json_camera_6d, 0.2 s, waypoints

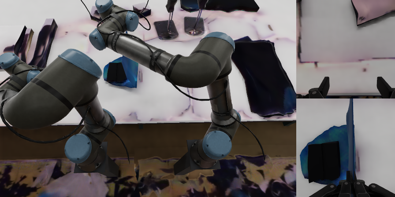R -141 -296 994, 16 33 93, 99 -7 -15, 4. L -598 -8 971, -2 49 87, 100 0 2, 88. Camera 970, 2 -49 -87
{"right": {"position": [-0.141, -0.296, 0.994], "rotation": [-0.018, -0.942, 0.336, 0.987, -0.071, -0.146], "gripper": 0.004}, "left": {"position": [-0.598, -0.008, 0.971], "rotation": [-0.014, -0.874, 0.487, 1.000, -0.003, 0.023], "gripper": 0.088}}

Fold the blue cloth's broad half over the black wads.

{"right": {"position": [-0.190, -0.280, 1.024], "rotation": [-0.039, -0.940, 0.340, 0.958, -0.132, -0.256], "gripper": 0.000}, "left": {"position": [-0.598, -0.008, 0.971], "rotation": [-0.014, -0.873, 0.487, 1.000, -0.004, 0.023], "gripper": 0.087}}
